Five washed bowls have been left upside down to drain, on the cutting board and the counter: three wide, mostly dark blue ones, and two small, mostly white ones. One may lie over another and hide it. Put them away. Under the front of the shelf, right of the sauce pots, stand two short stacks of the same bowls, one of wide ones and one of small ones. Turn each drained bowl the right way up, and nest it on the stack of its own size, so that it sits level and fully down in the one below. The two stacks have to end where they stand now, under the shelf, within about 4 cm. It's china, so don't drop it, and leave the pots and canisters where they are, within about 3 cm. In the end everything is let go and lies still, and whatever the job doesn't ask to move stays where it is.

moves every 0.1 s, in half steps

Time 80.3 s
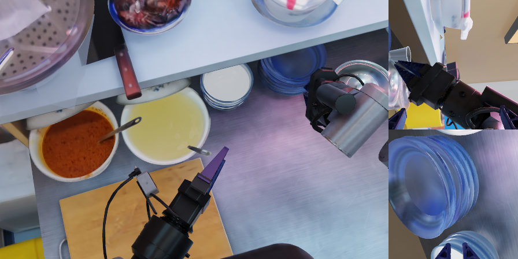C569 R566723362502580560494560420012e615682276 L513688313553496585500400495083e425715215

R500486478
R501488482
R501490484
R501492486
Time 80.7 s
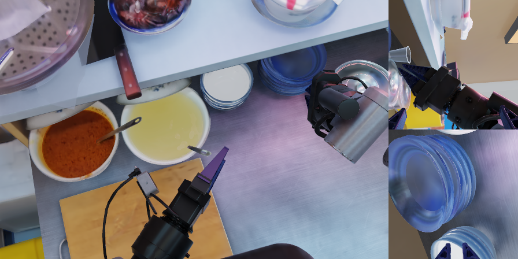C569 R566720359502580560494560420012e616681276 L513688313553496585500400495083e425715215

R501494486
R501496488
R501496488
R501496488
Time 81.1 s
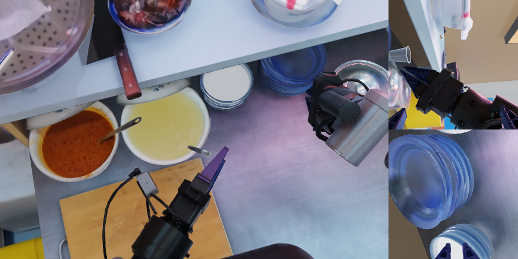C569 R566719357502580560494560420012e617680275 L513688313553496585500400495083e425715215

R503494488
R503496490
R503498492
R500502494
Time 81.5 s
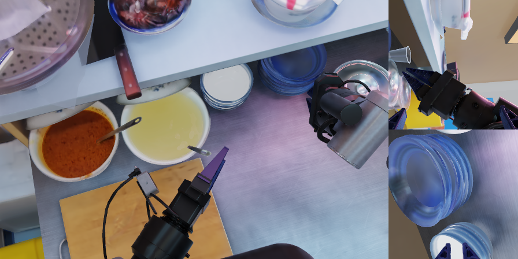C569 R566718356502580560494560420012e617679275 L513688313553496585500400495083e425715215

R502502496
R502502496
R500502496
R500502496
hold
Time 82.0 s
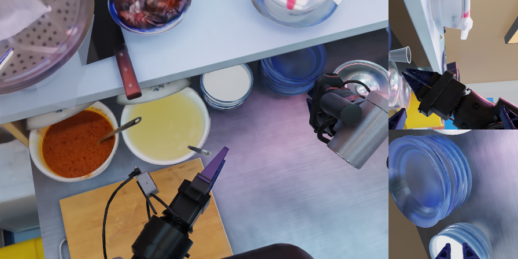C569 R566718356502580560493560420012e617679275 L513688313553496585500400495083e425715215

hold
hold
hold
hold
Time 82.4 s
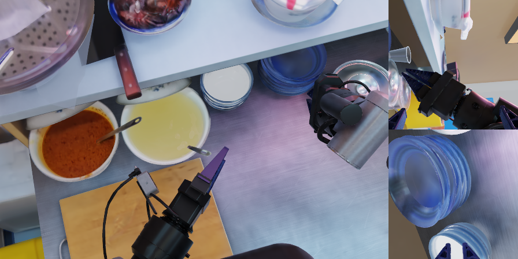C569 R566718355502580559493559420012e617679275 L513688313553496585500400495083e425715215

hold
hold
hold
hold
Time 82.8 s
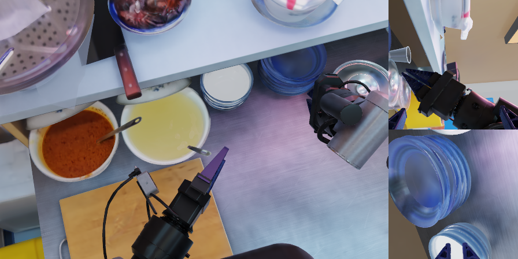C569 R566718355502580559493559420012e617679275 L513688313553496585500400495083e425715215

hold
hold
hold
hold
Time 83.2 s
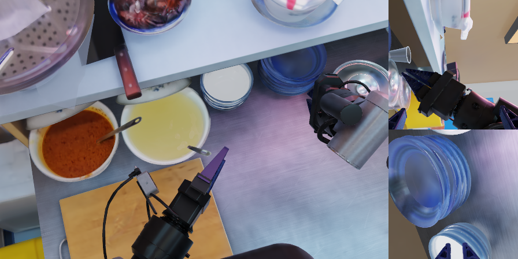C569 R566718355502580559493559420012e617679275 L513688313553496585500400495083e425715215

done
